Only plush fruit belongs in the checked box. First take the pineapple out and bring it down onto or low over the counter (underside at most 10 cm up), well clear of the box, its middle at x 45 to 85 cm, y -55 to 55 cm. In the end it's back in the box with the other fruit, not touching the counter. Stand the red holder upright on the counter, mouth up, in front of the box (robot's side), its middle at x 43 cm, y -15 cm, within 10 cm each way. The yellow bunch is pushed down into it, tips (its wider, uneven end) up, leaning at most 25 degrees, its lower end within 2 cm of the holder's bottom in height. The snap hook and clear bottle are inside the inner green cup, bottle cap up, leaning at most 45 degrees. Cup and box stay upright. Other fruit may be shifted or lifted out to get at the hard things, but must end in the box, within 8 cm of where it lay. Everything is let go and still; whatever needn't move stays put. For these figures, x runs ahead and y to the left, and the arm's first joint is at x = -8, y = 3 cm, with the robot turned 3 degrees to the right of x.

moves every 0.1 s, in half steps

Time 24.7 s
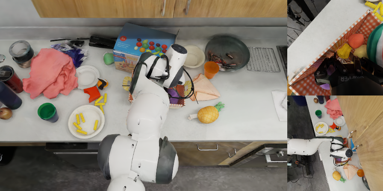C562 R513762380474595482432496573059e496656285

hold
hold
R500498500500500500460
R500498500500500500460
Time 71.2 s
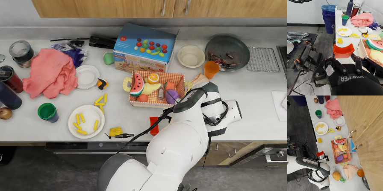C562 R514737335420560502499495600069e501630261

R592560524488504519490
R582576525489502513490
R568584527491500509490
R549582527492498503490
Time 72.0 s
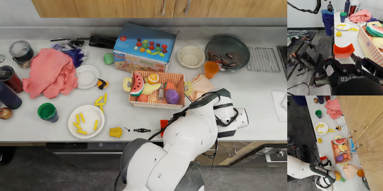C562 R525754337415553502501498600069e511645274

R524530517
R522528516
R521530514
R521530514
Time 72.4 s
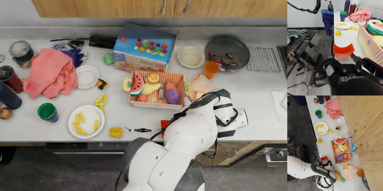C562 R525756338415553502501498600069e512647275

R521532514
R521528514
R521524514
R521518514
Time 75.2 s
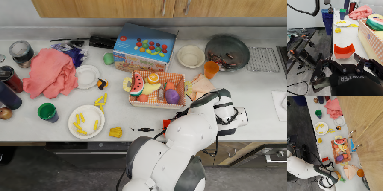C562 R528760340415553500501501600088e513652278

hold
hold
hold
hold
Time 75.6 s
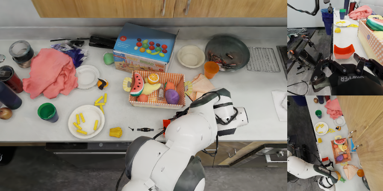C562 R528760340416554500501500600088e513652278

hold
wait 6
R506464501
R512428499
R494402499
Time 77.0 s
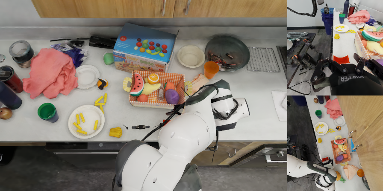C562 R522744341418557500500500600088e507640271

R393502485497498488500
R395506485497500488500
R401504486499500488500
R405500486501502488500
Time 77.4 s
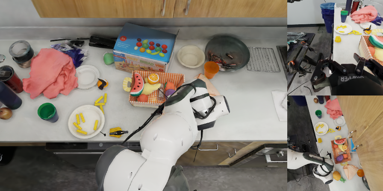C562 R506746341422562498498501600088e498633267

R407498488501502488500
R411498489501502488500
R432494493501502492500
R446502494501502494500
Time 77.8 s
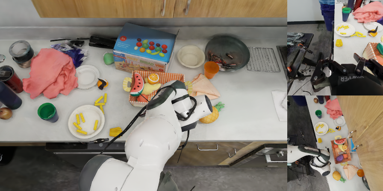C562 R493748340426567498498501600088e492628262

R460508496501502494500
R468514499
R470512501
R474510503500504498500
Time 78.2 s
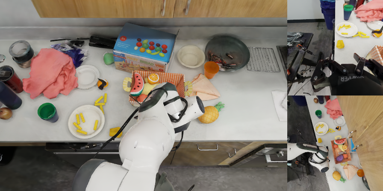C562 R488751338428569497497501600088e490627260

R477506508
R479502510502504498500
R481500512
R481500512
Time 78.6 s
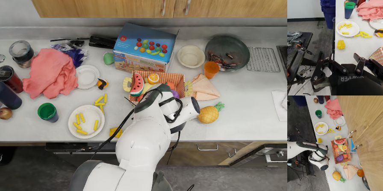C562 R485753338429571496497502600088e489627260

R481498512
R485496512502506500500
R491494511502506500500
R493492511504506502500
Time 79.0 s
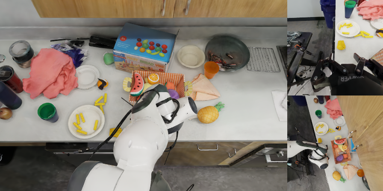C562 R484754338430571497497502600088e488627260

R495490512504504502500
R497490512504504502500
R497490512
R497492512
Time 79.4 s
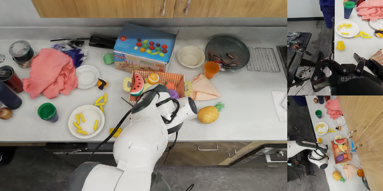C562 R483753338430571498498501600088e488626259

R497494508
R500498504
hold
hold
hold
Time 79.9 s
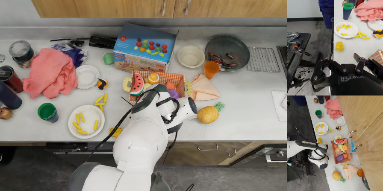C562 R483752339429571499499500600088e488626259

R482522496500502500484
R466540494500502500484
R464542494498502500486
R463546492
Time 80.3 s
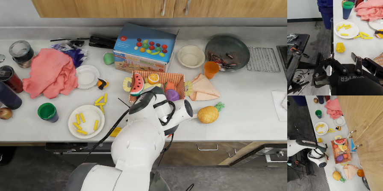C562 R478755339429570500501501600072e487626259

R468546497
R472544499
R476542499
R486534501
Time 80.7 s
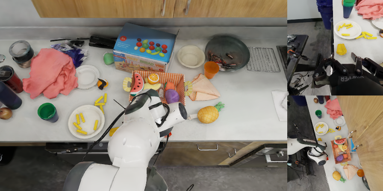C562 R474760338429570500502502600072e486627261

R488530501
R490528503
R490528503
R488528503
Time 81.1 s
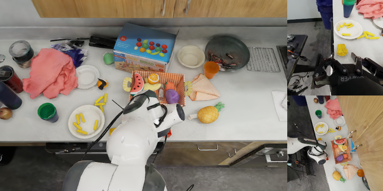C562 R472762338429570500502502600072e485628262

R486530503
R488528503
R492524501
R496520502
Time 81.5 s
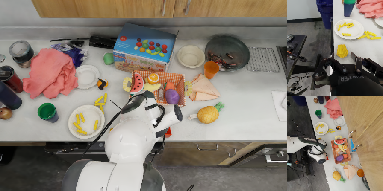C562 R470764338429570500502502600072e485629263

R500516502
R500514502
R502514502
R502514502
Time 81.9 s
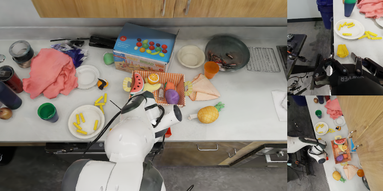C562 R470764338429571500501501600072e485629263

R502512502
R504506504
R503502506
R503498508
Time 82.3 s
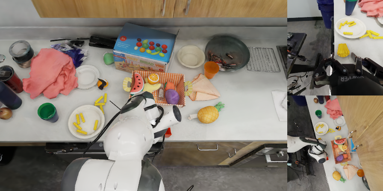C562 R470766337430571499500501600072e484630264

R501496506
R500496502
hold
hold
hold
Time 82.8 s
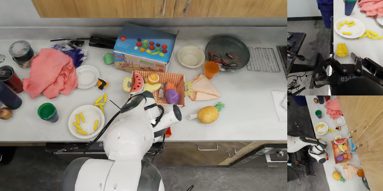C562 R471766338430571500500500600072e484630264

R498498498500500502460
R498498498500500502460
R498498498500500502460
R498498498500500502460
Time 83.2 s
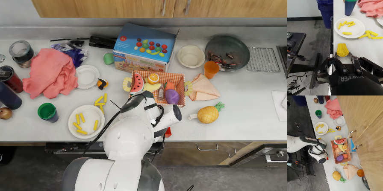C562 R470766338430571500500500600052e484630264

R500500498500500502460
R500500498500500502460
R500500500500500500460
hold
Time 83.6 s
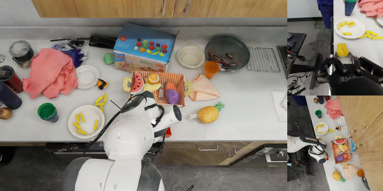C562 R470766338429571500500501600051e484630264

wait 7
R508476501500500484490
R516452500499500468490
R522430498499500454490
R521410494500502446490
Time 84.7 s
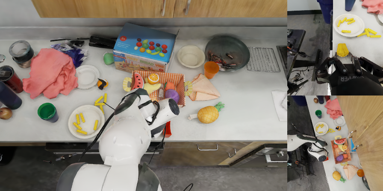C562 R474762340440580498499501600051e483627260

R524406486500504444490
R532412479500504444490
R547426477502506446490
R557438478502506446490
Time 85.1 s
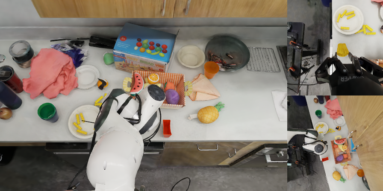C562 R479750341466594498499502600051e482620247

R568452481502506446490
R572460483502504446490
R576464488502504446490
R575466490503504448490
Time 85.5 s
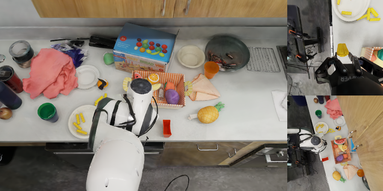C562 R491745340494600497500503600051e484617241

R575464492503502448490
R575464494503502448490
R573464494503502448490
R573462492501502448490
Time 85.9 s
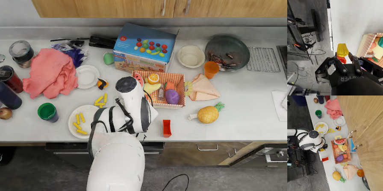C562 R504741341521598498501501600051e485616239

R575460492502502446490
R575458496502502446490
R553464497502502462490
R548468501502502464490
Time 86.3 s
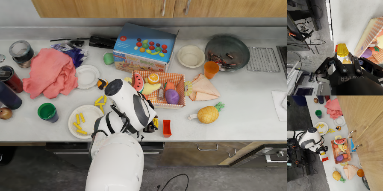C562 R514737340543590498502501600051e484616238

R546472503500500466490
R548474503500500464490
R534482504501500472490
R527490507501500476490
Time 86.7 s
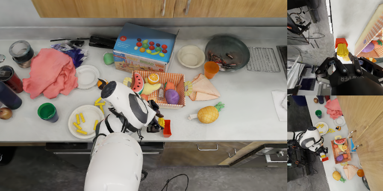C562 R521735339556583498502501600051e484616239

R525494507500500478490
R525496507500500478490
R523498506500500480490
R521498508500500480490
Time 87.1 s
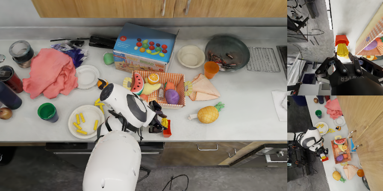C562 R524735339562578498503501600051e483617241

R521496508500498480490
R521496508500498480490
R515494508502498484490
R509494509501498488490
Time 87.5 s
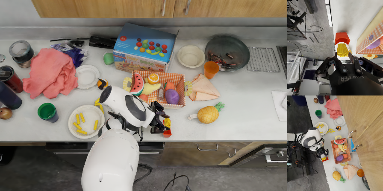C562 R527736339567574497503501600051e482618243

R503492508501498492490
R501490508501498494490
R501490508501498494490
R499490506501498494490
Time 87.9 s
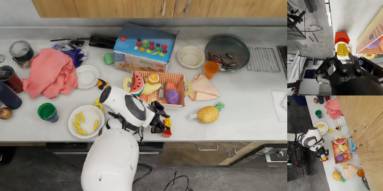C562 R528736340568573498502501600051e482618243

R499492506
R498496504
hold
hold
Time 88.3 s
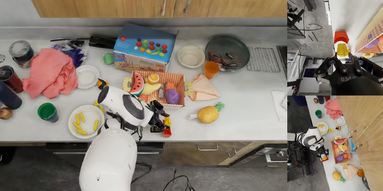C562 R527735340569572498502501600051e481618244

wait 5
R500522500
R502542500
R502546500
R500552502
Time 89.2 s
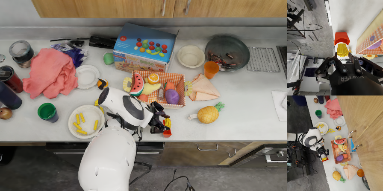C562 R528738340570571497503501600051e480619246

R500550504
R500546504
R502534504
R502530504
